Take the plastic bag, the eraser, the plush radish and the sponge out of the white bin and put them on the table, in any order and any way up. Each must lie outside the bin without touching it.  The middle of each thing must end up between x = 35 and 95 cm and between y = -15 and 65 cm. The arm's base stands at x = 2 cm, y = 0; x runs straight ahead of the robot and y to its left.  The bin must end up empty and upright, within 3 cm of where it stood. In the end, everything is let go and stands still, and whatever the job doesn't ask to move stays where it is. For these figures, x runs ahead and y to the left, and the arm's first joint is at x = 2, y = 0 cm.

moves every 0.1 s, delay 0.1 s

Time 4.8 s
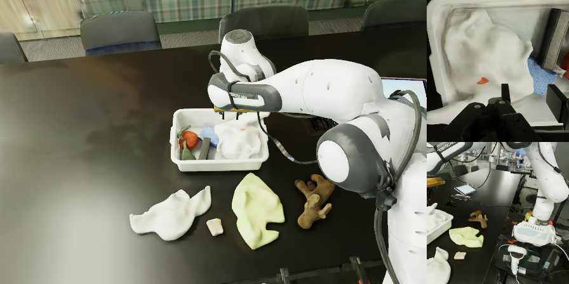C552 R513710437498599510400498501045e569607329

R501499503
hold
hold
hold
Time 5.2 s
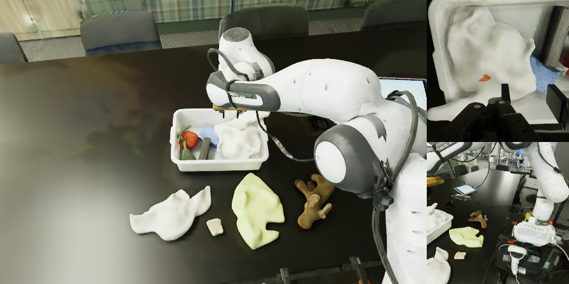C552 R513709438500599510400500502045e568608329

hold
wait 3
R500506502
R501513504
R501526510
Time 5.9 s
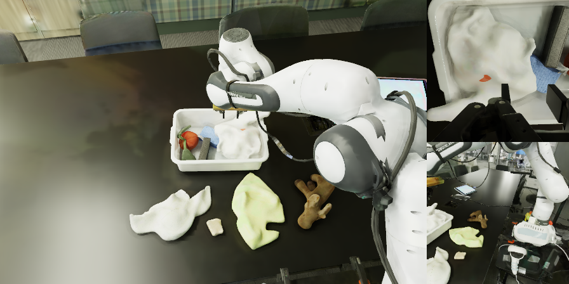C552 R514710438500600510400500502045e568610330

R501537515
R500545520
R498549524
R497545524502500501500
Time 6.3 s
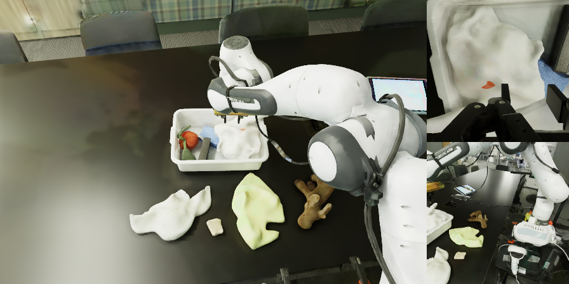C552 R515719440501600508400501503045e567614333

R496544523503500501500
R496543521503499502500
R495531517503499502500
R496528515503499502500
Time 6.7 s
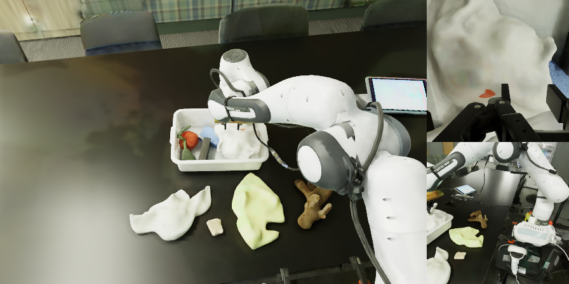C552 R516734444502600508400501504045e565625338

R496525514503499502500
R496518512503499502500
R496518511502499501500
R497517510502499501500
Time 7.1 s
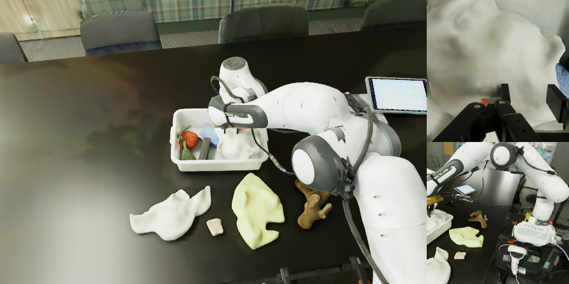C552 R515740445501600508400501504045e564630340

R497514509502499501500
R497513508502499501500
R497512508503498502500
R497510508503498502500
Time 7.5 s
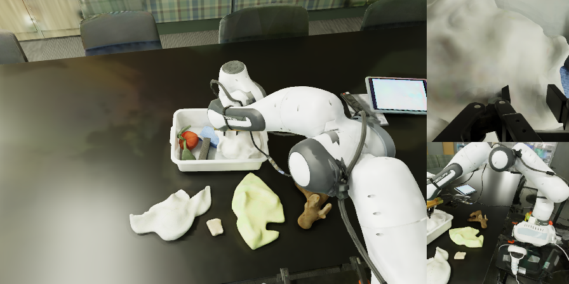C552 R515745446502600508400501505045e563634341

R498510508503498502500
R498510507502499501500
R498508507
R498508507502499501500
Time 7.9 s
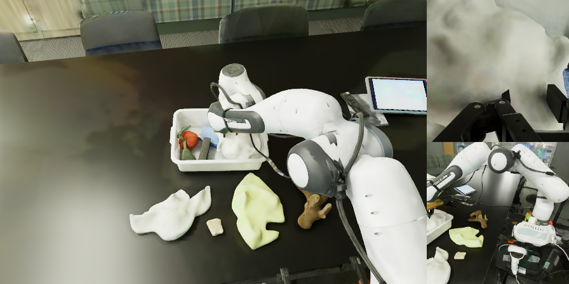C552 R515747446502600508400501504045e563635342

R498508507502498501500
R499506507502499502500
R499504506502499502500
R499502506502498502500
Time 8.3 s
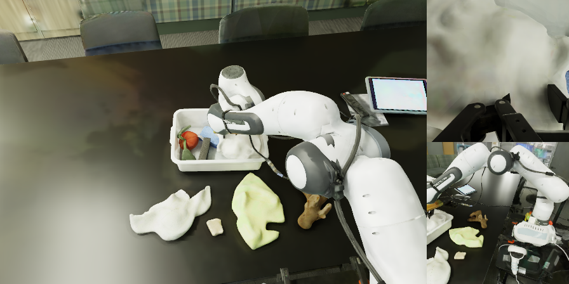C552 R515749447502600508400501505045e563637342

R498501506502498502500
R498501506502498502460
R498501506502498502460
R499502505502498501460
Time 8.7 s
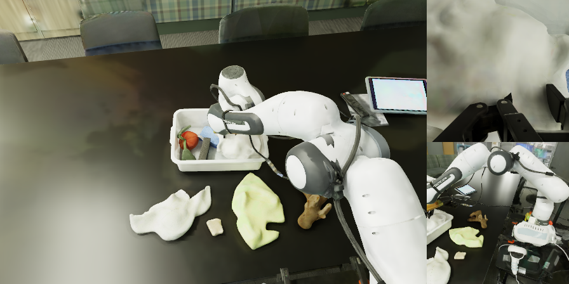C552 R515749447501600509400501504032e563637342

R500501503501499501468
R500501502501499501477
R500500501500500501486
R500500500500500501495
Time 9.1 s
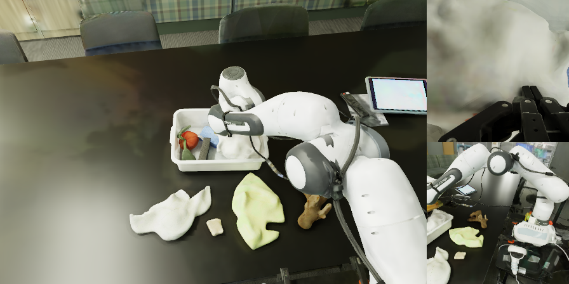C552 R515750448501599510400500503000e563638342

R500499499
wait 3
R500500498
R499500498
R499500498
R499500498
R499500498
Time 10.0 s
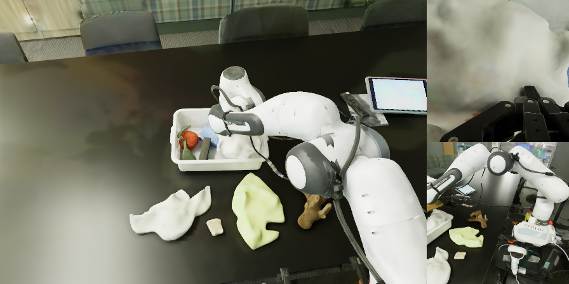C552 R515749449500599511400500503000e563638342

R499500498
R499500498
R499500498
R499500498
R499500498
R500500498
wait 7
R501492498
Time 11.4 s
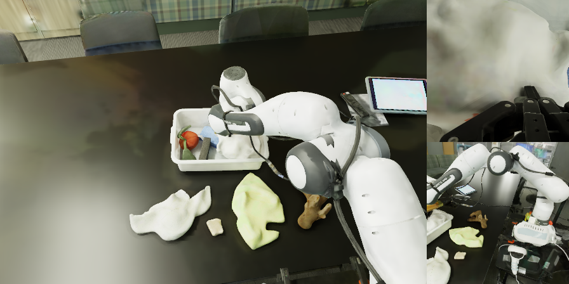C552 R515750448500599510400499503000e563637342

R501484498
R501470497
R502459497
R503445495
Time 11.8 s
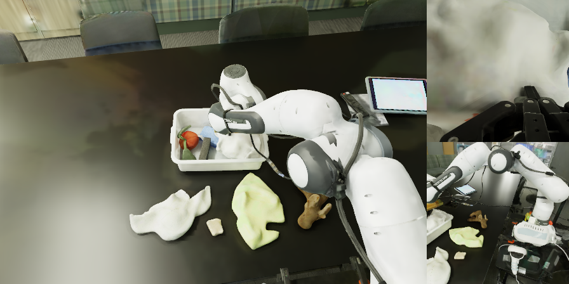C552 R514746448499599511400499503000e564634342

R505436493
R506428491
R506424491498500498500
R506446491498500498500
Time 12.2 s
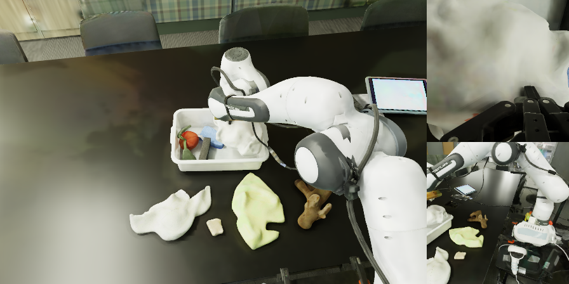C552 R514728448498599512400498503000e565625338

R505469492498500498500
R505490494497500498500
R504502496497500498500
R504503498
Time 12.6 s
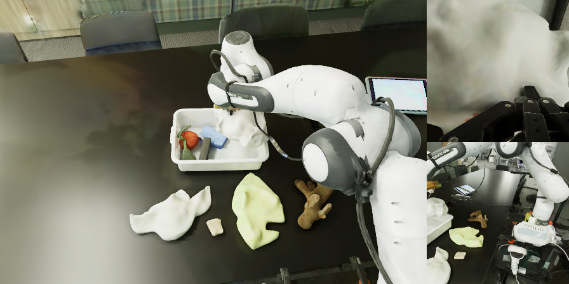C552 R515717446499599511400499503000e566618335

R503501500
R502500502
R501499503
R499499504
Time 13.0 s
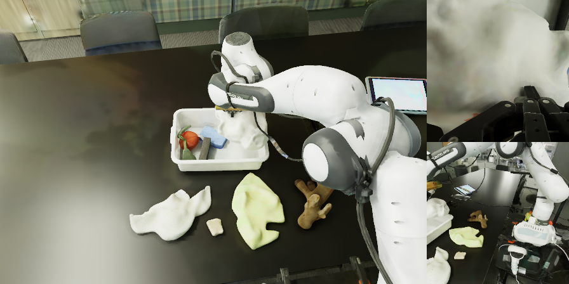C552 R516718445500600509400500503000e566618335

R499498504
R498499504
R498501504
R498502503
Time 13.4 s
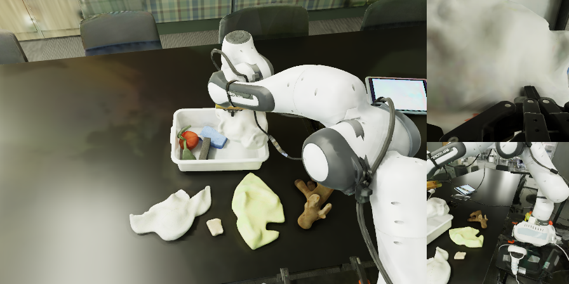C552 R516717446500600509400500503000e566618335

R498502501
hold
hold
hold
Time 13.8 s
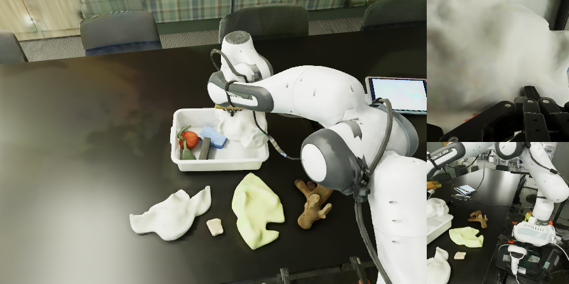C552 R515718446500600509400500503000e566619336

hold
hold
R502499500
R502499500
R502499500
R502499500
R502499500
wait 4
R508499500
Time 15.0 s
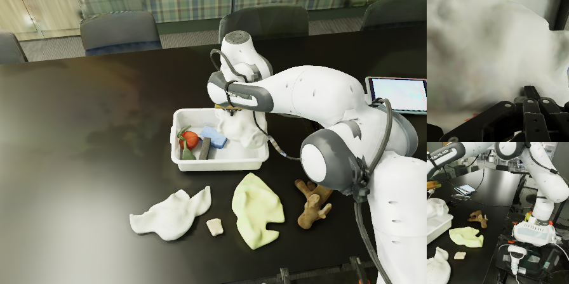C552 R515717447500600510400500503000e566619336

R516499502500501500500
R529499503500502500500
R540499504500503500500
R534500501
R536500499500502501500
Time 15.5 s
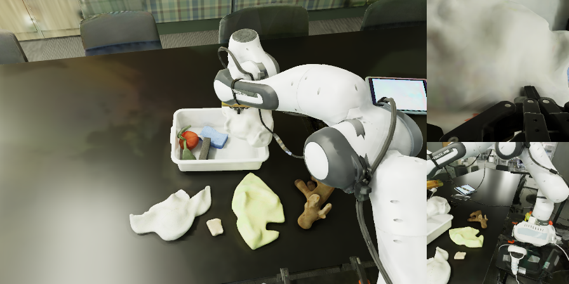C552 R525717450502599510400502506000e569618336

R537500499500502502500
R539500499501502502500
R543500501501503502500
R545500501501503502500
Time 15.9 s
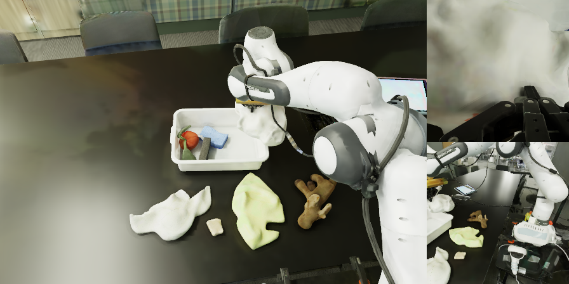C552 R537717451503600509400502510000e573616337

R545500501501503503500
R545501501502502503500
R545502502502502503500
R544502501502503502500
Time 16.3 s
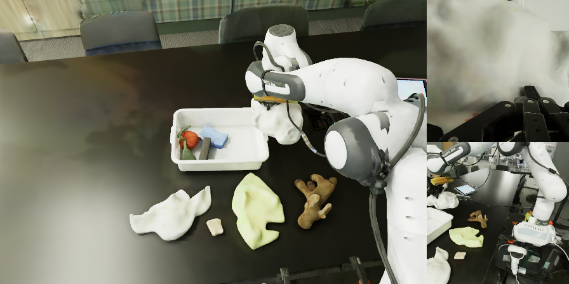C552 R551717453503600509401502513000e578615337

R542506501502503502500
R541510502502503502500
R540513502502502502500
R537522503501502502500
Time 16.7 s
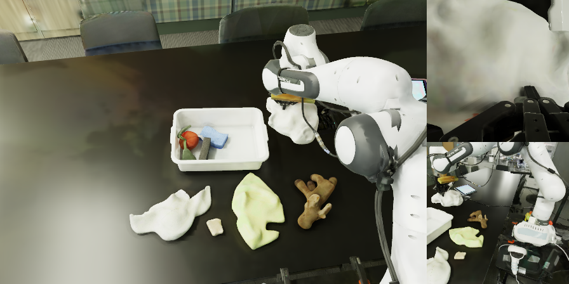C552 R567719455504600509402502517000e583615337

R533530503502502502500
R529535505502502503500
R522544505502501503500
R517548505502501502500
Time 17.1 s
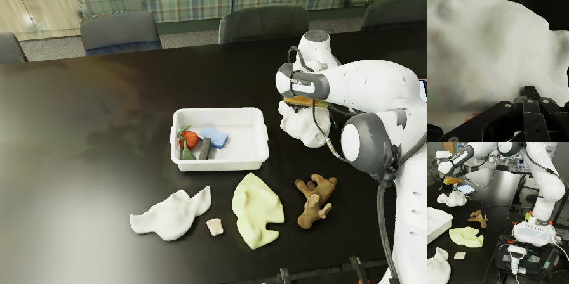C552 R578726455504600508402502520000e586617339

R509539505502500502500
R504536506503500502500
R500533507503500502500
R499524508503500502500
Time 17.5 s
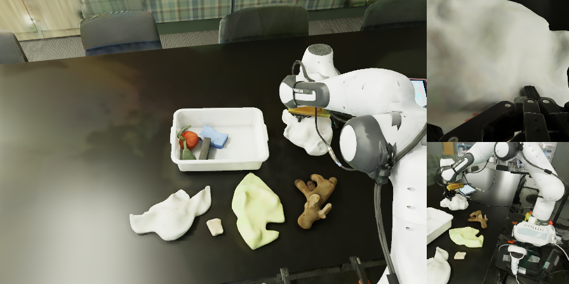C552 R581737455504600507402502521000e588622342

R499524508503500502500
R499522508503500502500
R499519508503500502500
R498518508503500502500
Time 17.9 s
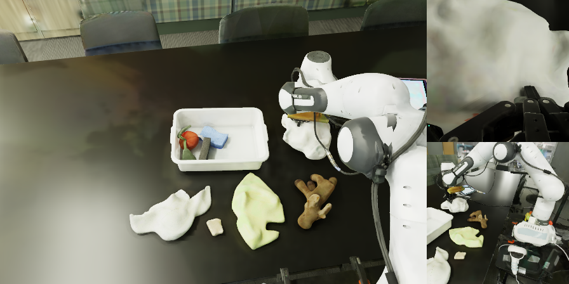C552 R582742455504600507402502521000e588624343

R498517509503500502500
R498515509503500502500
R498515508503500502500
R498515508503500502500
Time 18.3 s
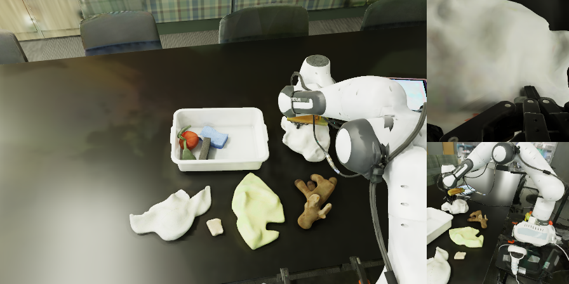C552 R582746455504600507402502521000e588627344

R497513508503500502500
R497512508503500502500
R497512508503500502500
R497510508503500502500
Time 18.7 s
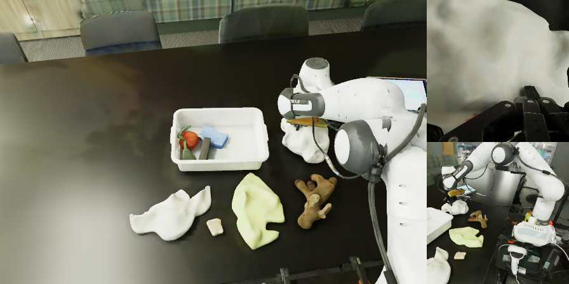C552 R582748455504600507402502521000e588628344

R498509508503500502500
R498507508503499502530
R498506507503499502530
R498505507503500502527
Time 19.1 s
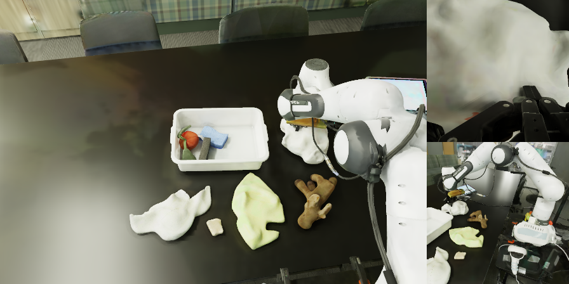C552 R582749455504600508402502521012e588629345

R498506507503500502518
R498505505502500501509
R499504504
R499502502
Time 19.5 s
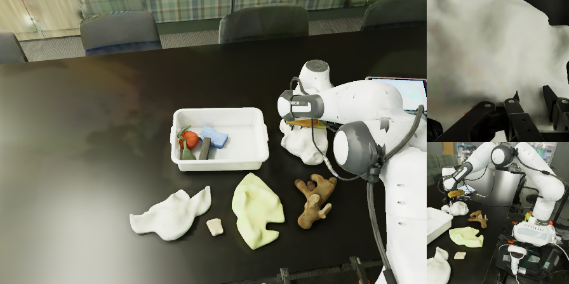C552 R581750456502600509402500521030e588630345

hold
hold
hold
hold
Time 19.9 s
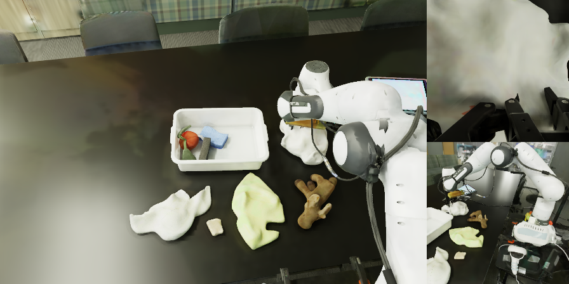C552 R581751457502599510402500521030e588630345

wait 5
R500492499
R500484499
R500467499
R500453497
R491440492
R482434486
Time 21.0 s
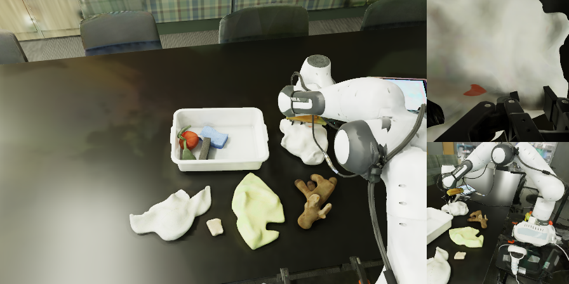C552 R581741460502599512402500521030e587626343

R468450478498499500500
R459470472
R455488467498500500500
R468499471
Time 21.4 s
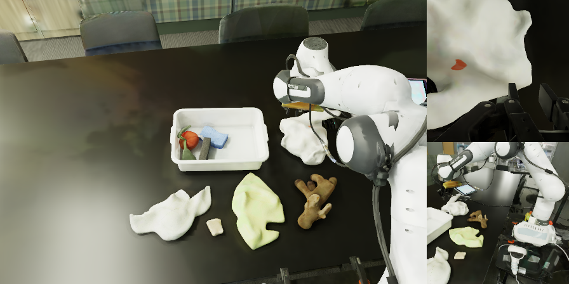C552 R572729459501599513402499518030e585619340

R469501473499502499528
R469500476501503499528
R464498477501503499525
R472497480501503498516
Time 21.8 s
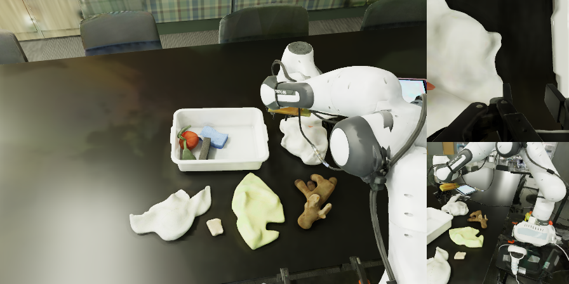C552 R558730453500599512401498517051e580616338

R471496480501502498507
R470496480502502498500
R467497479502502497500
R476497481502502497500
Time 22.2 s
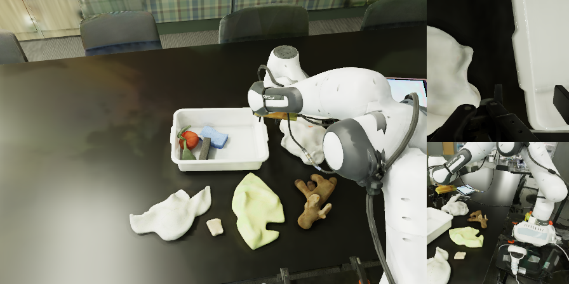C552 R548730449499599512401497517058e576615336

R474496481502502497500
R473496481503502496500
R469496480503502496500
R477497483503502496500
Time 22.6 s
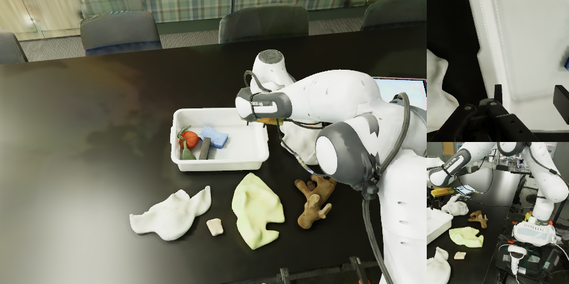C552 R537730446499599513401497516058e571614335

R475497483503502496500
R474497483503502496500
R470497482503502497500
R478497485503502497500
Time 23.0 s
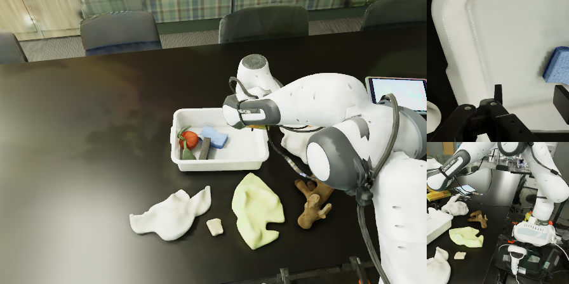C552 R524731441500599515401497516058e566614333

R476497484503502497500
R474498484503502496500
R468498483503502496500
R476499487503502497500
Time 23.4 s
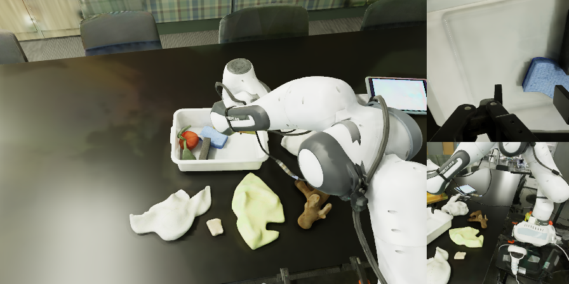C552 R515731438500599515401498515058e562614331

R474499488503501497500
R473500489503501497500
R470500490504502497500
R475500493503502497500
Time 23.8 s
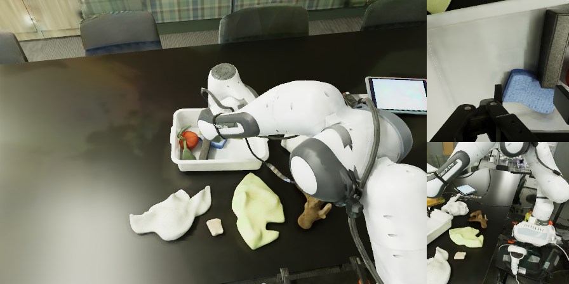C552 R504731433500599516401498514058e558614329

R476501495503502497500
R481502498503502497500
R484503499503502496500
R487503500503502496500
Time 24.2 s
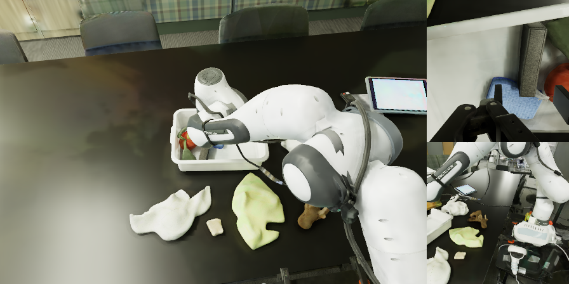C552 R495730429500598517401497514058e555615328

R489502500503502496500
R492501501502502496500
R494501501502503497500
R496501501502503497500
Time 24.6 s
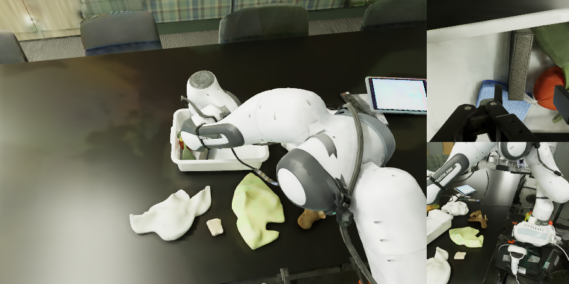C552 R491731428500598519401497513058e552616327

R496501501502503496500
R496501501502502496500
R498501501502502496500
R501501501501502496500
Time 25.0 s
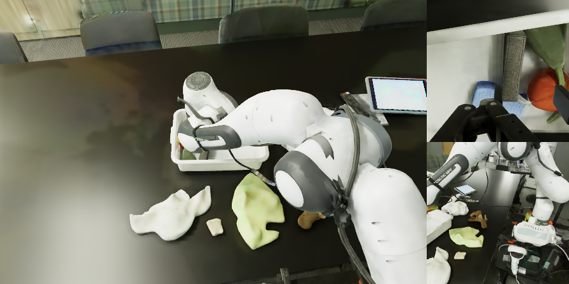C552 R488731427499598519401497513058e551617327

R503501502501503496500
R505500503501503496500
R505500503501503496500
R505500502501503496500
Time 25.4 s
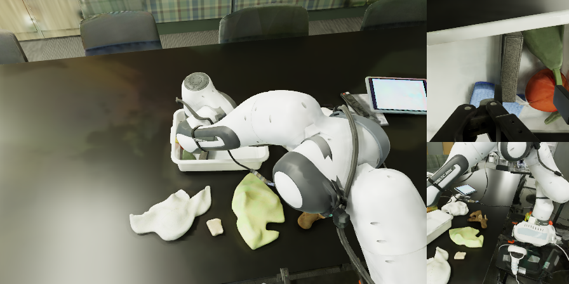C552 R487731428500598519401497513058e551617327

R503500502501502497500
hold
hold
hold
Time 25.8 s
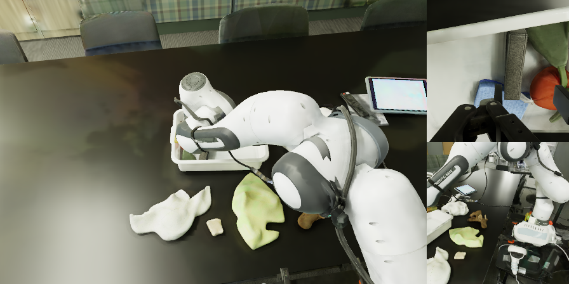C552 R488731428503598520401500515058e550618327

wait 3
R501507501
R501514503
R502527507
R502538511500501501500
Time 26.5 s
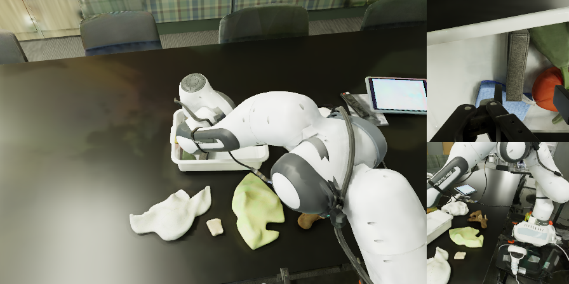C552 R489733428504598520401501516058e550619328

R501545514
R499548517
R497535515502501503500
R496530515502500503500
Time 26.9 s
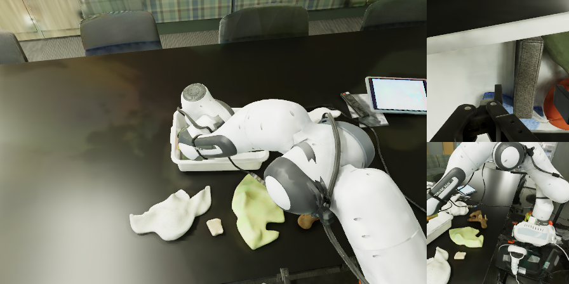C552 R491745430506598518401503516058e548627331

R495525514502500503500
R495517512502500503500
R496517511502500503500
R496517510502500503500
